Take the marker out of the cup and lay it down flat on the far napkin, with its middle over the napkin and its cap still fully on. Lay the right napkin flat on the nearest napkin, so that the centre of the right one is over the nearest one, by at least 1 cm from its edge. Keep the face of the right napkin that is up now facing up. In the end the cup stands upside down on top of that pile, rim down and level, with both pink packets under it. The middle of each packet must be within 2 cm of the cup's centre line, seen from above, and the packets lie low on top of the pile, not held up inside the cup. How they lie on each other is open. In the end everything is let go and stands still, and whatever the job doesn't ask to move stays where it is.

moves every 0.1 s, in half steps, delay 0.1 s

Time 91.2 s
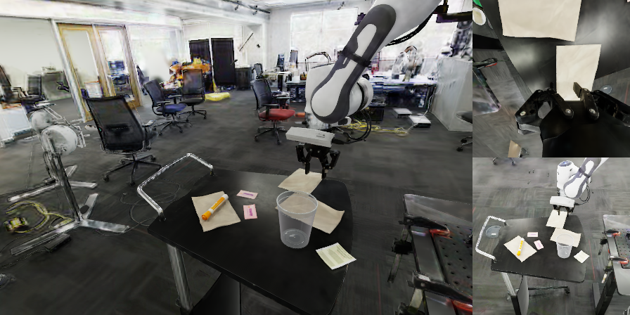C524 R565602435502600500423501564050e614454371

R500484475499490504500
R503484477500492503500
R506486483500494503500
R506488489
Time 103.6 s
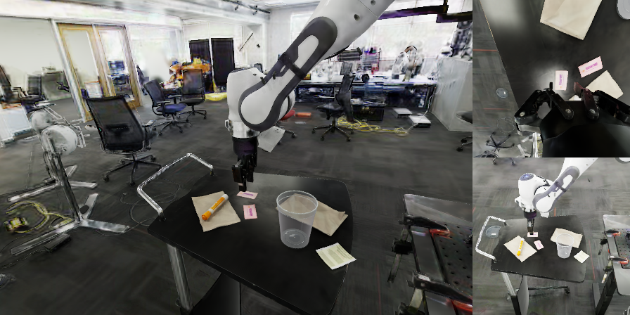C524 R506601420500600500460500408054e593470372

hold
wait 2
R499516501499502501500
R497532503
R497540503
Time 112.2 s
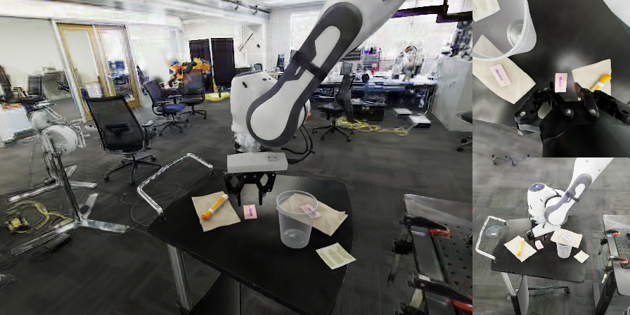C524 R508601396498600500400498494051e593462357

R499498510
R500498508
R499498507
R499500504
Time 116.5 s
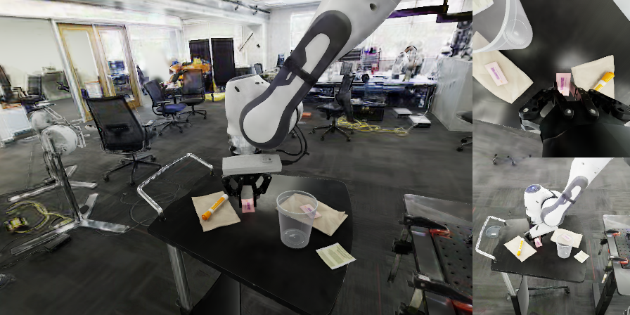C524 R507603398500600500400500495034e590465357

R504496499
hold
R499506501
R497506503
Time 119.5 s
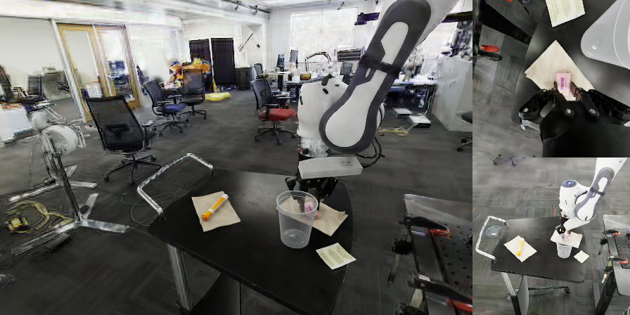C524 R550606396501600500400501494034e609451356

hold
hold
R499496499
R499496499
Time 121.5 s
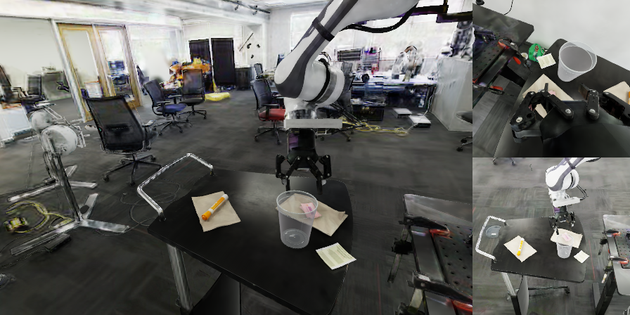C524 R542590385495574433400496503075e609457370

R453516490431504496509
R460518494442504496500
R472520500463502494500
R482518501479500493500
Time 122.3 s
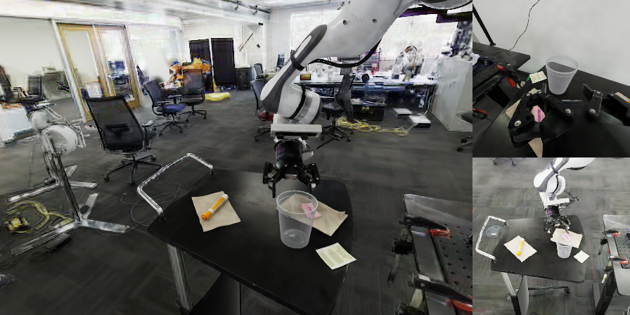C524 R535589382492543410400496508084e601474386

R503514503497500492500
R503514503497500492500
R503510503499500493500
R504504504
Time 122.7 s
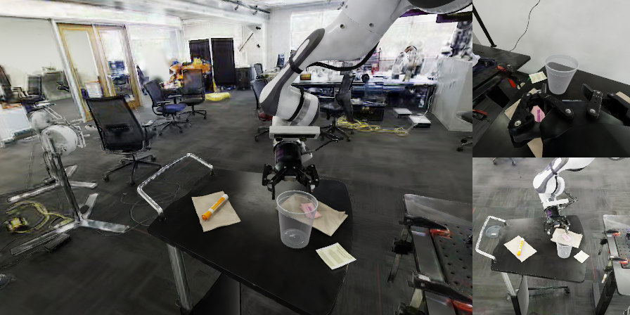C524 R535591382492542409400498508084e601475387

R504500504
R506498503
R507498501
R506498500
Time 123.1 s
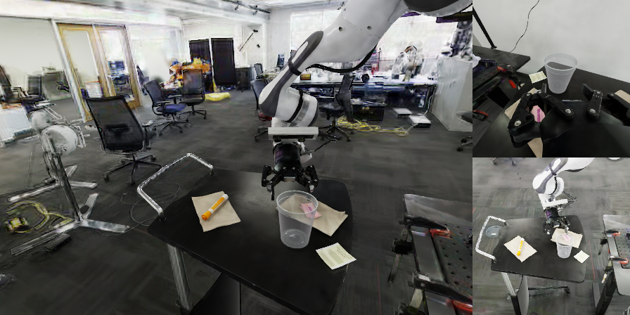C524 R535591383492541409400500508084e600477387

R504498499
R503498497
R503498497
R501498499
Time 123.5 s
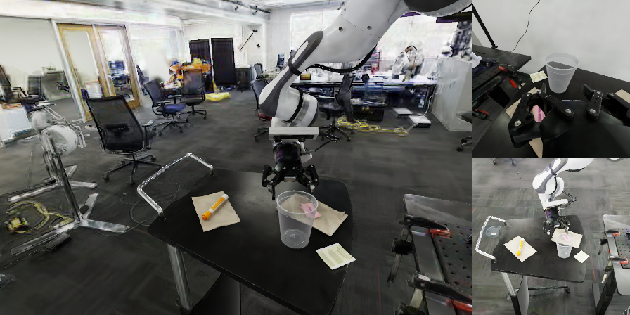C524 R535591383493542409400500507084e600477387

R501496499
R500496497
R500510483
R500526469
R500538452
R497550443
R493550442
R490546445
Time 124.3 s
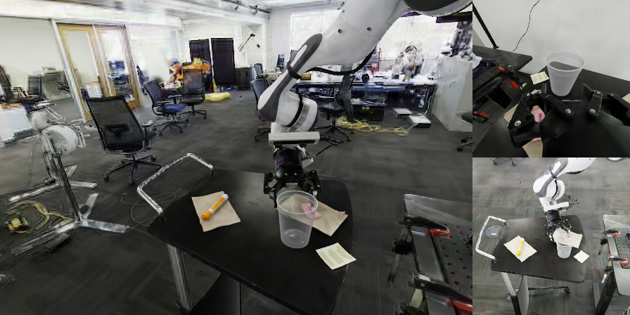C524 R536595377496542409400502505084e599476386

R487540448500504506500
R486536452500506508500
R486532460500506508500
R486528466500506508500
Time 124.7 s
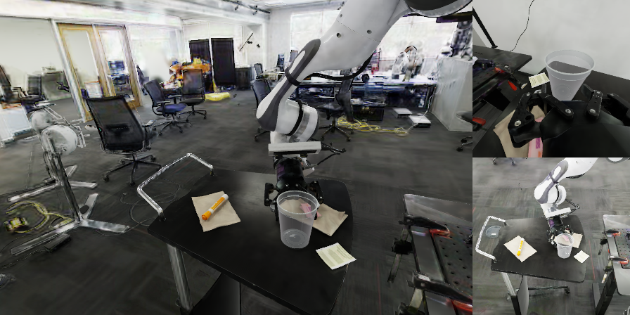C524 R536599370497542409400503505084e597476384

R487522479500506508500
R487518484500506508500
R489516492500506508480
R487516493500506508480
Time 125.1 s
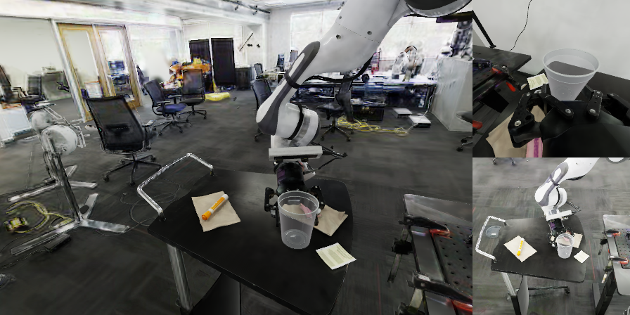C524 R536600368497542409400503505083e597476384

R487516493500506508460
R487516493500506508462
R490496496500504506460
R494476497501504504460
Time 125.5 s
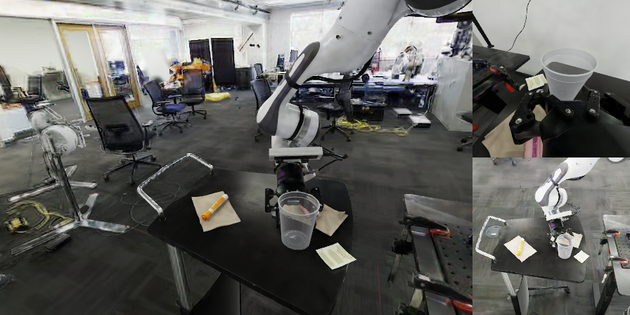C524 R535600367495542409400502506078e597476384

R496460499
R499446499
R501450499
R504458499
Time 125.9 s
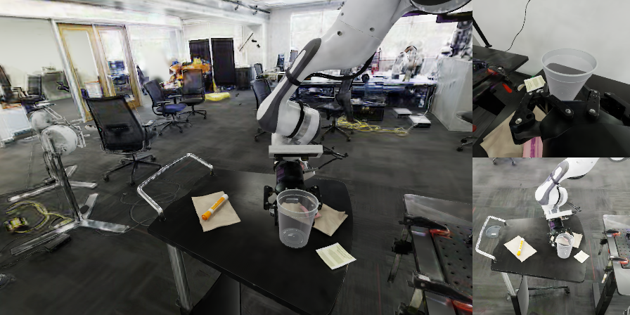C524 R534598367494542410400500507078e597475383

R506470497
R506478497
R504482499
R504482499
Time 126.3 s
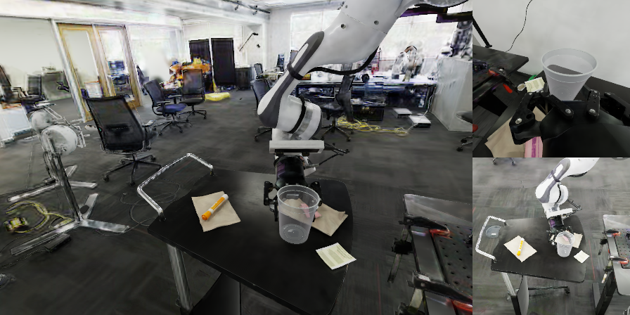C524 R534595367493543410400499507078e599472382

R503482500
R503484500
R501488499
R501492499
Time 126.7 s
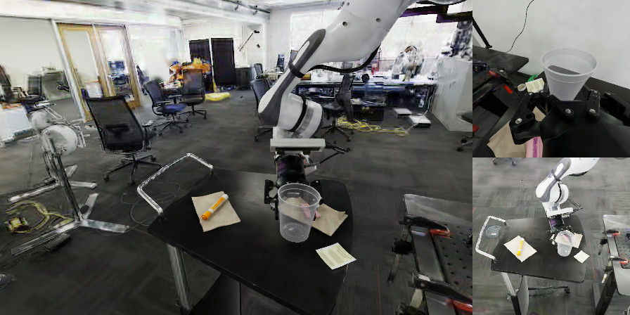C524 R534594367493543410400499507078e599471381

hold
hold
hold
hold
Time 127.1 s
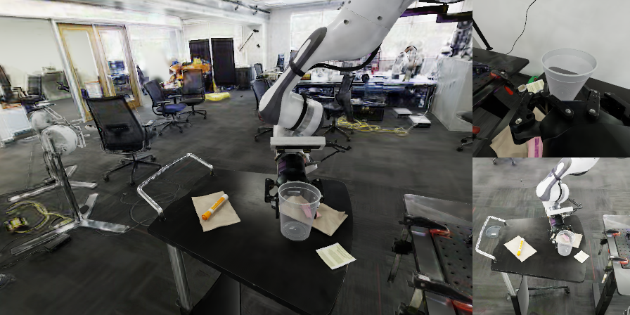C524 R534593367493542410400500508078e600471381

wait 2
R494504514511500494490
R490504527524500490490
R482506550547502482490
R479506567565500474490
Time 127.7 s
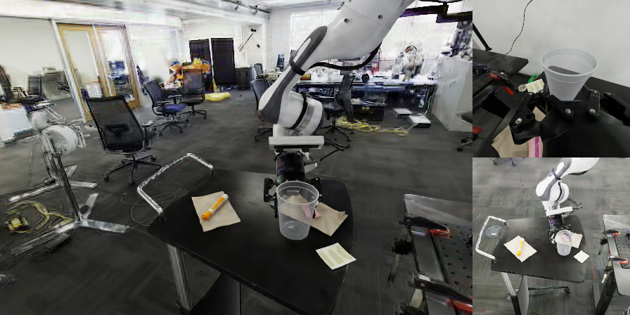C524 R533593368492546411401502510078e600470380

R480502574578498470490
R480498574583498467490
R483498574583500467490
R485500575583500467490
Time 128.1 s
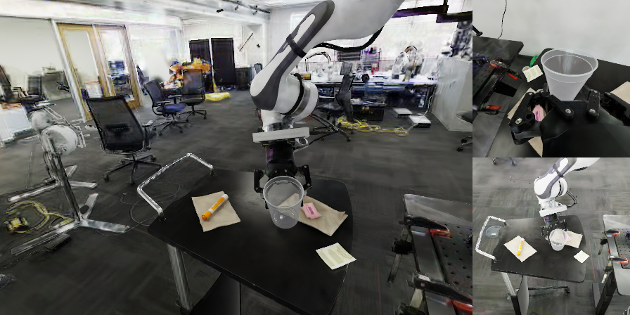C524 R529594379501573432402514514078e600464371

R487502578583500467490
R487504581582500469490
R483504582582502469490
R479502583581502470490
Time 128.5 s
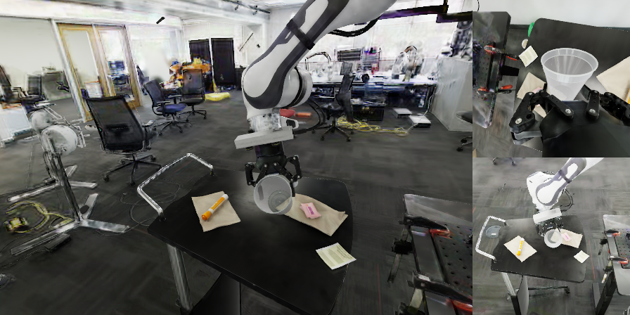C524 R527594389515593466406524523078e598460361

R472500588581500470490
R463502591579500469490
R461518582568498474490
R463536571554496477490
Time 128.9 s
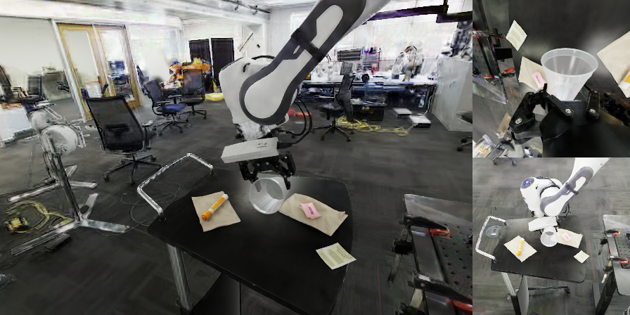C524 R525592399529596502411527536078e594461353

R472544554537494483490
R479546541523494489490
R482530533514494491490
R482516527510492496490
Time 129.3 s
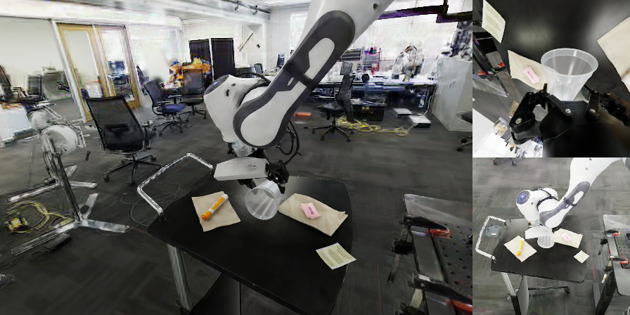C524 R524598404536592516413527542078e587466350

R480504523508492497514
R480500517508490497507
R482500516507490496507
R483500514507490496500
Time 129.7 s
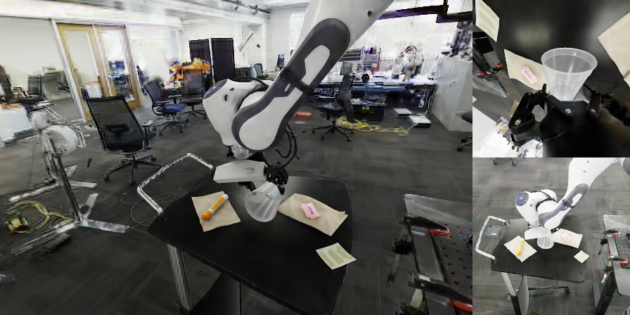C524 R523600406537591517414527543083e586468351

R486506509493496501500
R493508504477500506500
R497510503459506513500
R499510499443510517500
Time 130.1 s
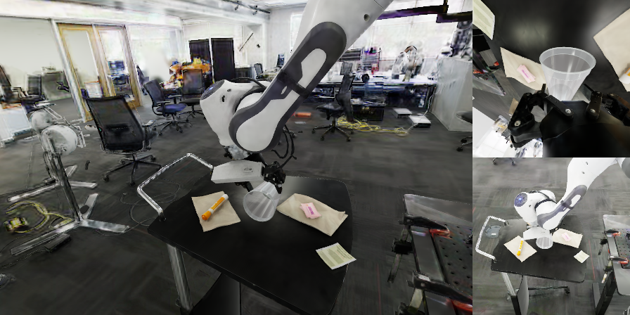C524 R522600407536592516413527542084e585469352

R499508499436512521500
R497508494434512524500
R493508490432512526500
R489508486432512526500
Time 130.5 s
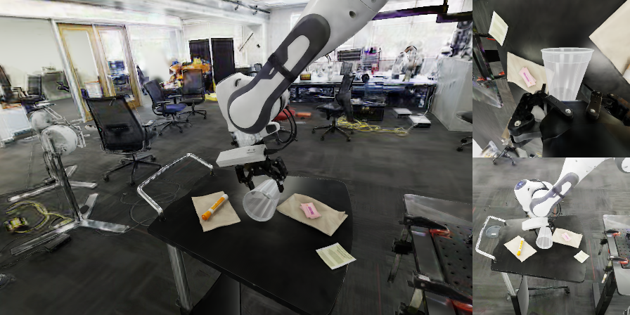C524 R523602408528595488414530541084e588470362

R486508486434512527500
R483508486434512527500
R482508487442512524500
R480506492449510523500
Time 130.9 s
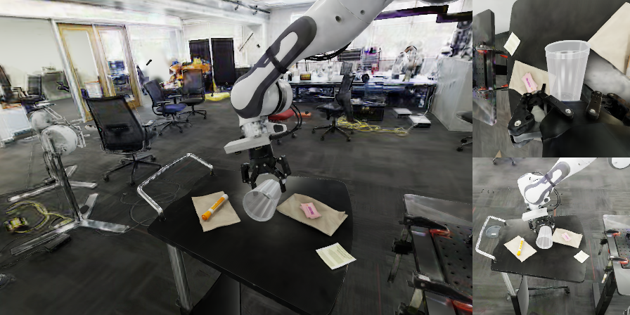C524 R524603407516589457414534538084e590474373

R479502493465506518500
R479498493477502514500
R479494490489500511500
R480492489492500509500
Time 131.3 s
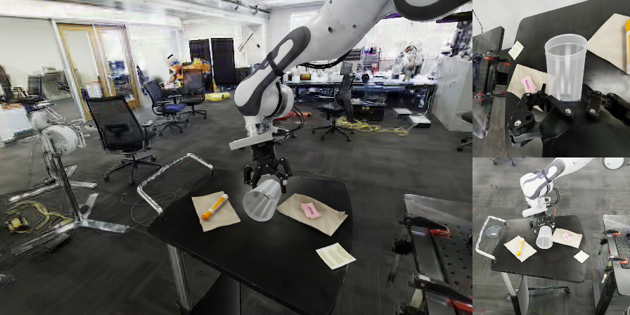C524 R524605407510582444413535536084e591479380

R482490490493500510500
R487490493493500507500
R492494497494500506500
R497496500
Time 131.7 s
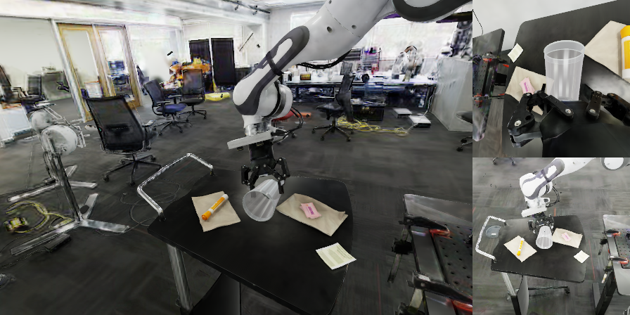C524 R522604405508581442412534535084e591480380

hold
hold
hold
hold
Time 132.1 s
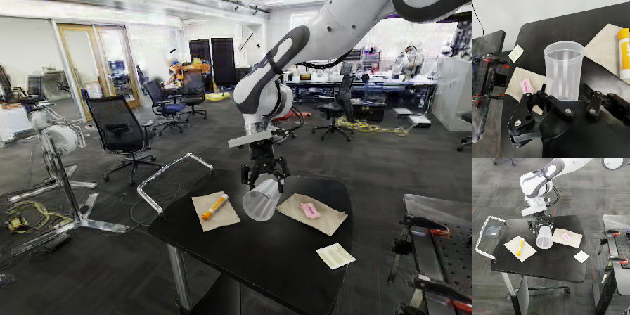C524 R522603406507580441412533534084e591480381

hold
hold
hold
hold
R500500500500500500480
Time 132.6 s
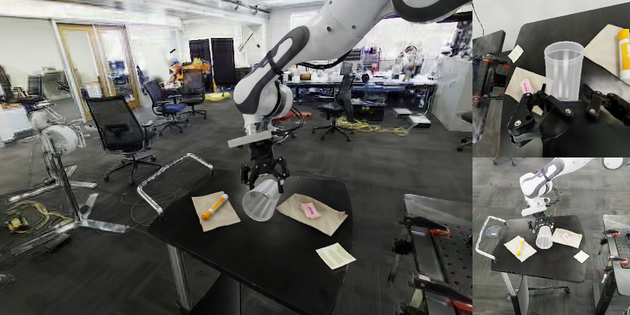C524 R521603405507580441412533534084e591480381

R500500500500500500480
R500500500500500500460
R500500500500500500464
R507482499508502494460
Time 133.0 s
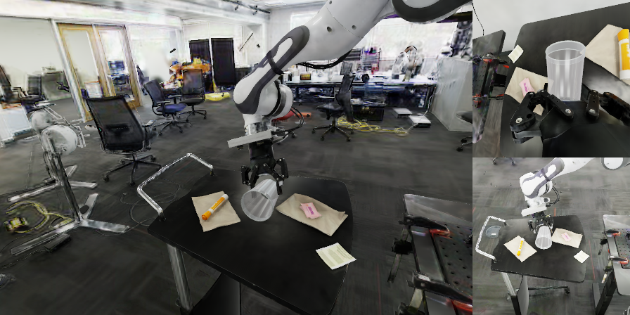C524 R521603405507580441412533534076e591480381

R514462497520504489460
R530430493538508476460
R548400489555510465490
R564396481571512457490
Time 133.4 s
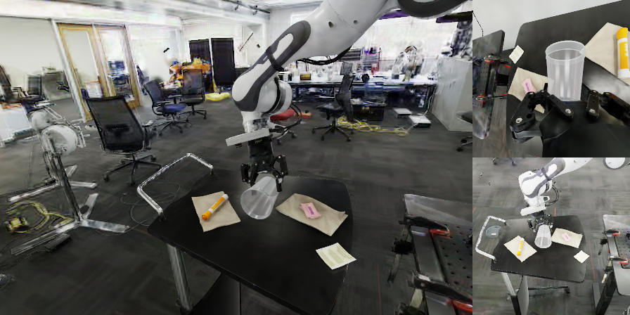C524 R522600406511584446414535538076e592476377

R575402476576512455490
R583424473581514453490
R586446476582514455490
R585464480582514457490
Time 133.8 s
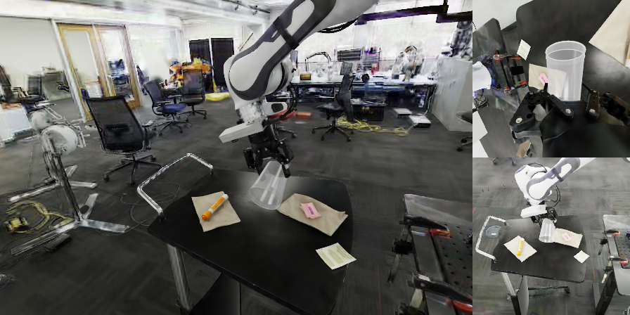C524 R529586403532592477426539555076e594464362

R581474484582514457490
R578476487581514459490
R576474489579514457490
R572470490581512456490
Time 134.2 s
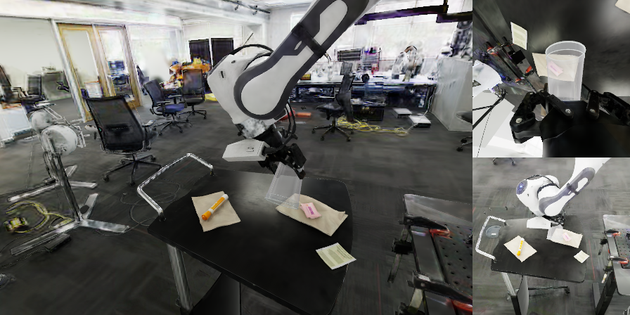C524 R540583400553584510439530573076e594460350

R566470493581512456490
R562480494579510457490
R557486497578510456490
R537506506559506469490
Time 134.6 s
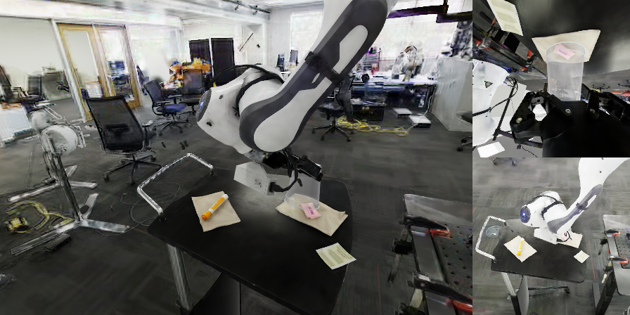C524 R551579396572561533450514585076e589463342

R517524511542502480490
R503520517527500490490
R496506518516498496490
R492492517510498499490
